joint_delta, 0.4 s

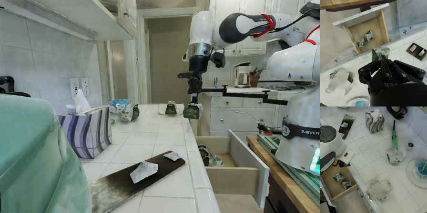R joints -132 67 114 -153 -51 109 40, 356 -91 337, 8 18 -98, 32 93 20, 2. Camera 428 550 450, 11 -97 -21, -99 -11 -2

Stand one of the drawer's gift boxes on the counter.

R621406455554503580633498
